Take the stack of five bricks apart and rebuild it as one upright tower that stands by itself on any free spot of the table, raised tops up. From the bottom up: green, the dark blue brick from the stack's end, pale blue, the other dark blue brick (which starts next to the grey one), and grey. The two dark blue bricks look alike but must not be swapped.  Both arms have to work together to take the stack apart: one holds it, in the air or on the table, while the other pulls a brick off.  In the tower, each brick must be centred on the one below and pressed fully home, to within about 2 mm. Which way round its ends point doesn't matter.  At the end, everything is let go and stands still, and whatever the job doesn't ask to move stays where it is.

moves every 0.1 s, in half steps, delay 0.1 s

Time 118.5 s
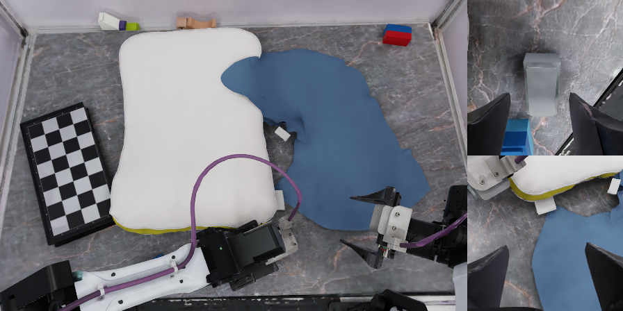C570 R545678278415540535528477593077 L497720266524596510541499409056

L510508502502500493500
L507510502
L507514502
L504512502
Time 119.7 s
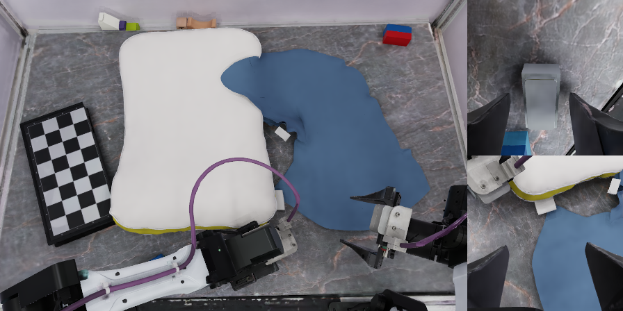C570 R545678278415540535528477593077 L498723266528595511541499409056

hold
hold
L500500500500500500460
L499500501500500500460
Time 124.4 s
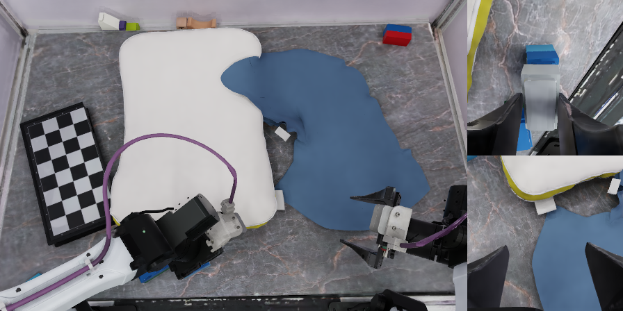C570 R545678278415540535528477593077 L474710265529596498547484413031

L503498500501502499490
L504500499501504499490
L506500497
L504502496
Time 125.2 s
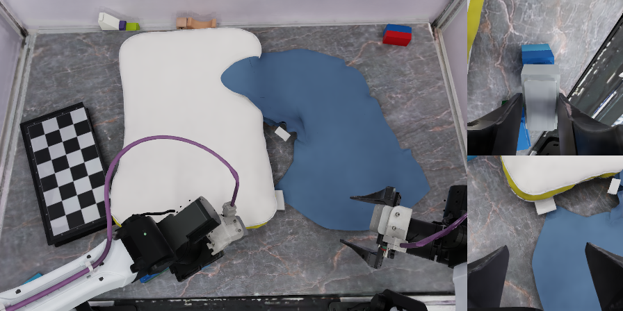C570 R545678278415540535528477593077 L474710264529596498546484413031

hold
hold
hold
hold
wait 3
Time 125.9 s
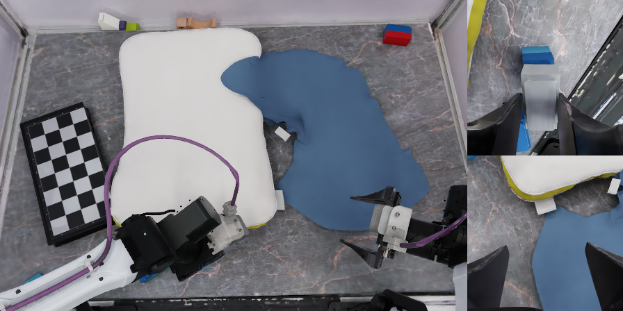C570 R545678278415540535528477593077 L475710265530595499546484412031

L497502500
L496508498497500503490
L496512498497500506490
L494516497495500507490
L494520497494500508490
L494518497494500508490
L494516497495500507490
L496512498
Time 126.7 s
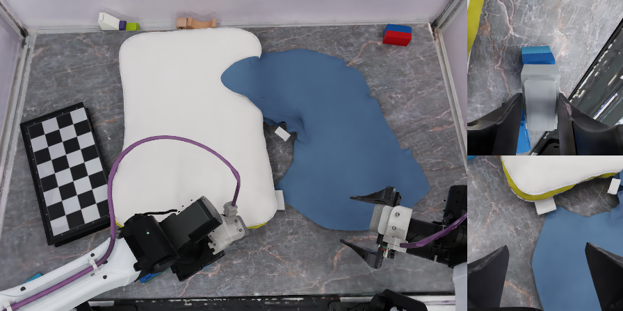C570 R545678278415540535528477593077 L474712264529596498546484413031

L496510498
L496510498
L496510498
L497508500
L497506500
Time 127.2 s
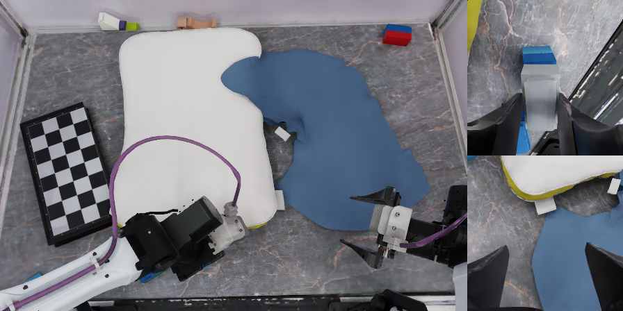C570 R545678278415540535528477593077 L474712264528596497546484413031

L497504500
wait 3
L497504500501500501490
L496506498504500502490
L496508498508500500490
L494510497514500501490
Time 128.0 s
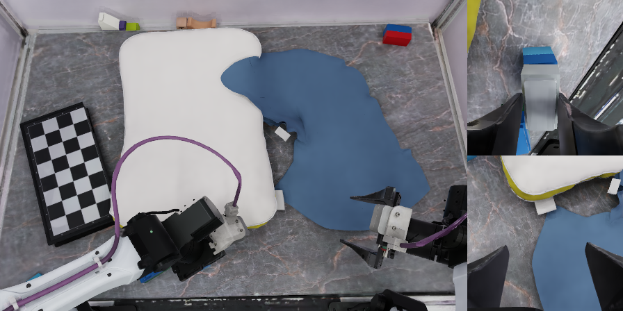C570 R545678278415540535528477593077 L474713264527596497546484413031

L493510498517500501490
L493512498518498502490
L492514497518496502490
L492514497520496504490
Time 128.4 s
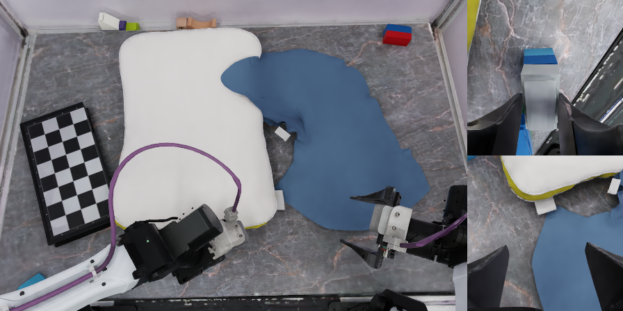C570 R545678278415540535528477593077 L474713264528596503545490411031

L492516497517496504490
L492516497517496504490
L489518497511496503490
L489520497506496503490
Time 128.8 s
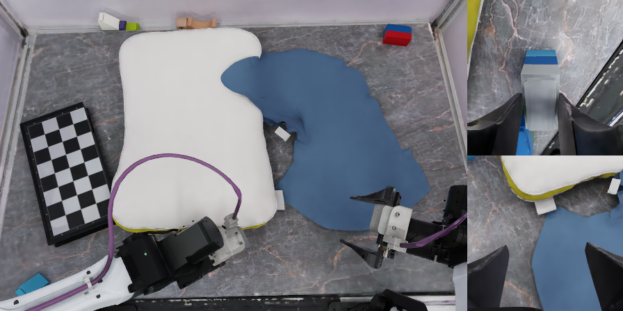C570 R545678278415540535528477593077 L474713264529595512544498410031

L489518497503496503490
L489518497501496504490
L489518497501496504490
L489518497500496506490
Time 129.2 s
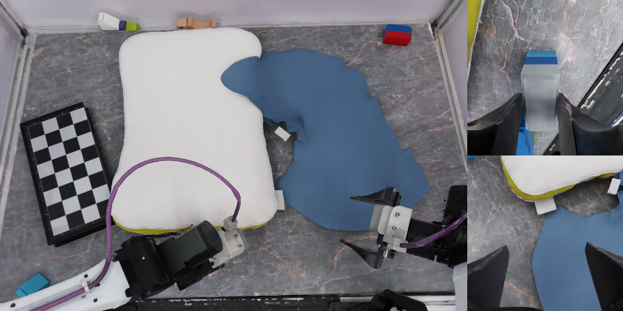C570 R545678278415540535528477593077 L474713265529595513544499410031

L490518495500496506490
L490518495500496506490
L490518495500496506490
L490518495500496506490
L490490495500496506490
L493464495500496506490
L493424498498496504490
L496384501
L480388511499494496490
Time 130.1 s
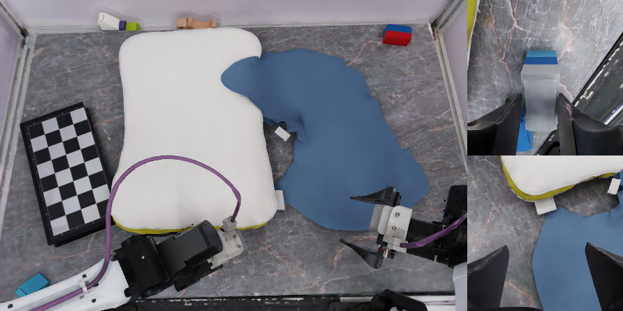C570 R545678278415540535528477593077 L473710264526596511544499410031

L449414512495492494490
L413456506489490497490
L404474505485492498490
L434486496487500498490
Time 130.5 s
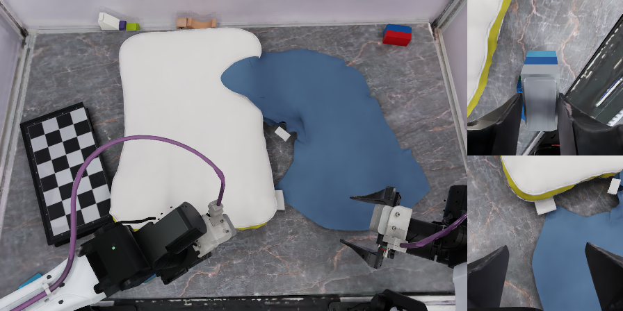C570 R545678278415540535528477593077 L467698267528595511550495414031

L442494491487504498490
L451496491489506497490
L451494494490504495490
L461490496495502494490
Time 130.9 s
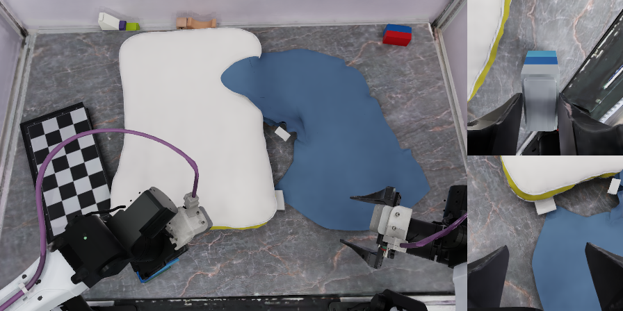C570 R545678278415540535528477593077 L458698267528596506552490415031

L473496492495506494490
L479502489495506494490
L479506489495504494490
L479506492496502496490
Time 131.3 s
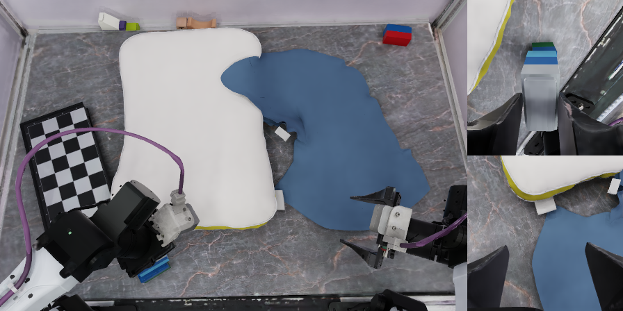C570 R545678278415540535528477593077 L453699267528596502552487416031

L488500492500502494490
L496500493500504494490
L503502492500504494490
L505500493
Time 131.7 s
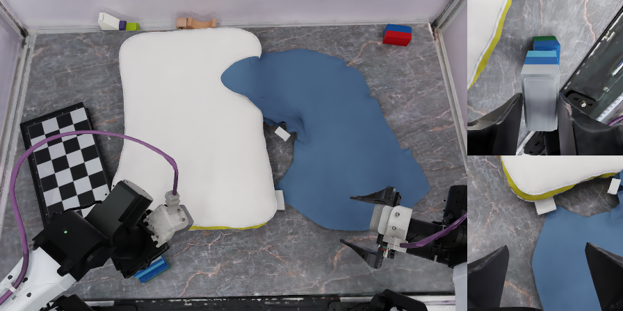C570 R545678278415540535528477593077 L451701266528596501552485416031

L506500495
L509498498503500494490
L510496499505500493490
L510494499505500493490
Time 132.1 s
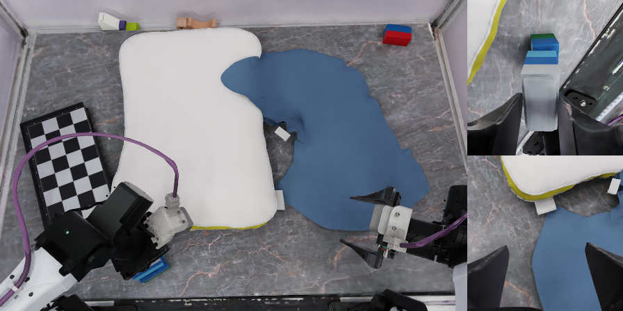C570 R545678278415540535528477593077 L450702265528596499552484416031

L510492499505500493490
L508490500505500493490
L508492500505500493490
L508492500503500494490
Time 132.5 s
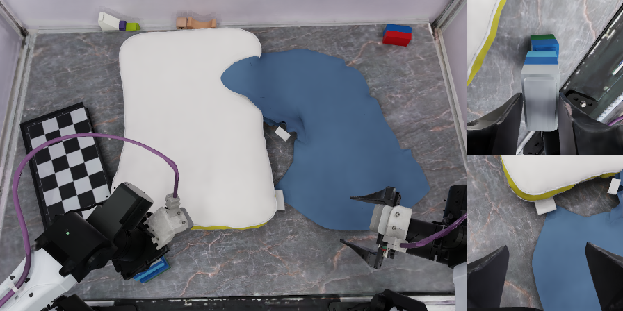C570 R545678278415540535528477593077 L450702265528596500552485416031

L507492499503500494490
L507494499
L504496499
hold
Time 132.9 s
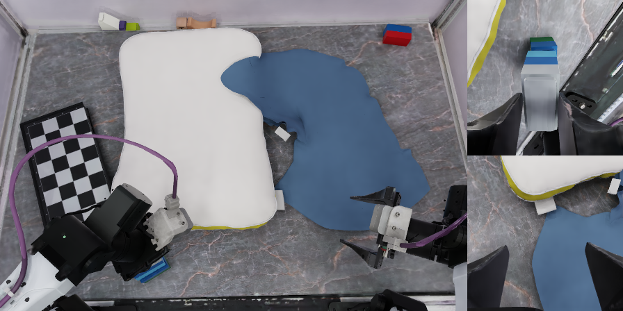C570 R545678278415540535528477593077 L451701265530595501551485416031

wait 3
L503500500
hold
L504500499
hold
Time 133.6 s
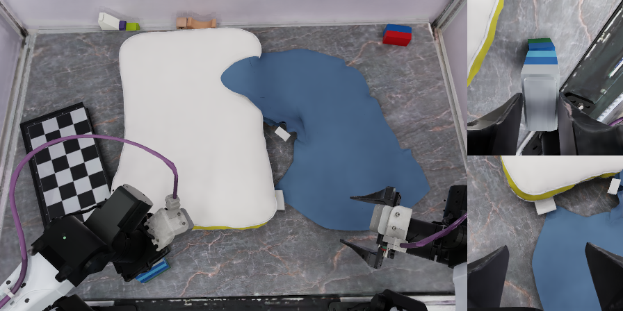C570 R545678278415540535528477593077 L452701265531595501551484416031

hold
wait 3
L499506499497500503490
L499512499494500505490
L499516499493500507490
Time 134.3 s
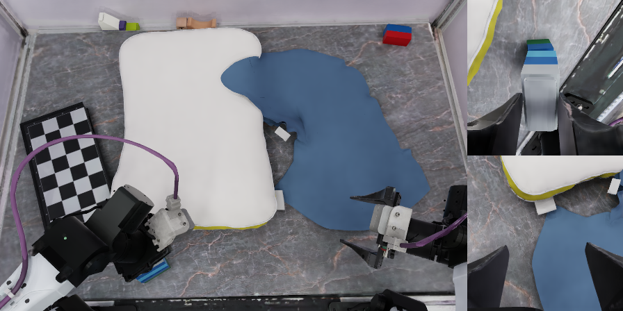C570 R545678278415540535528477593077 L452701265531595501551484416031

L497518497491500508490
L499512499494500505490
L499508499
L497506497
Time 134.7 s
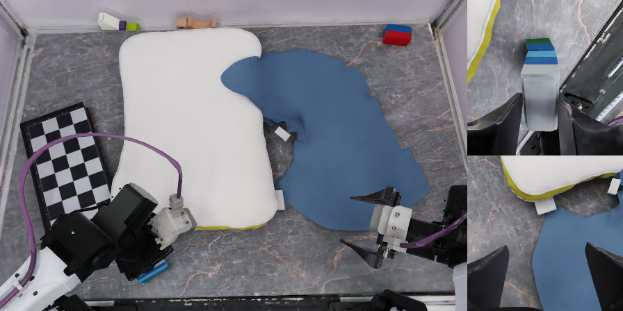C570 R545678278415540535528477593077 L452703264529596498552483416031

L497506497
L497506497
L496506498
L496504498
L496504498
L496502498
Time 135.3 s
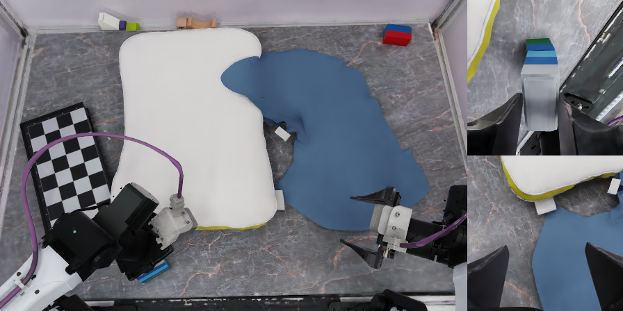C570 R545678278415540535528477593077 L452703264528596498552483416031

L496502498
L496502498
L496502498
L497502497
L497502497
L497502497
L497502497
L497502497
L497502497
hold
L497502497
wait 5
L497504497501500501490
L496506496504500502490
L496506496508500503490
L496508493511500503490
L496508493514498503490
L495510491514498503490
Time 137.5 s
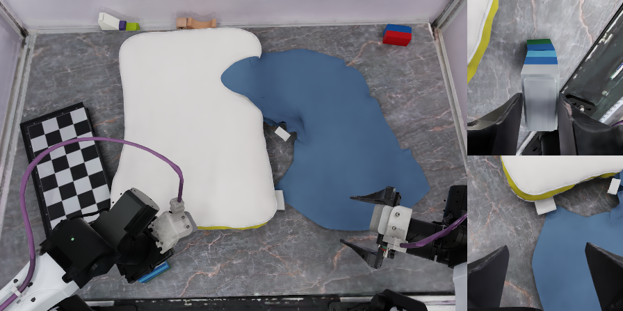C570 R545678278415540535528477593077 L452703264529596502551487415031

L495510491514496503490
L495510491515496505490
L495512491513496505490
L493512493513496505490
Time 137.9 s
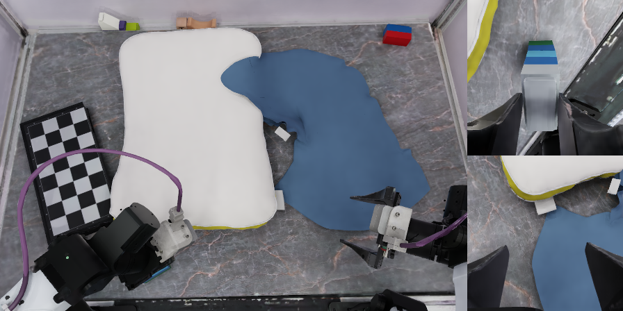C570 R545678278415540535528477593077 L452704263529595511551494414031

L493512493507496505490
L493512495503496503490
L493512498
L493512498
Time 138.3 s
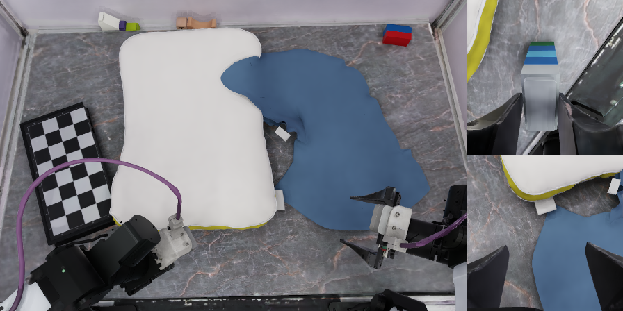C570 R545678278415540535528477593077 L452704263529594516550499414031

L493510498
L493510498
L493510498
L493510498498496504490
L493510498
L493510498
L496504498
L500498500
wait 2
L500498500499496501526
L500498500499496501526
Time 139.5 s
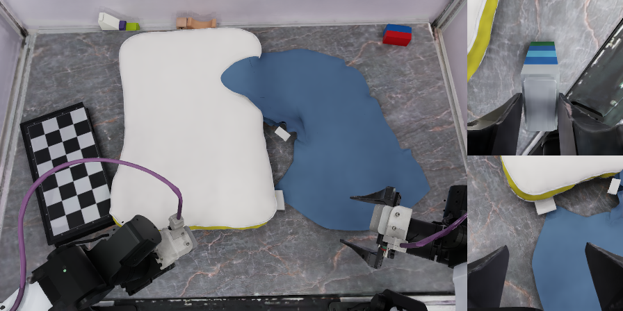C570 R545678278415540535528477593077 L452704263528595516551499414031

L500498500499496501524
L505492506
L511486509506498495500
L512484510507498493500
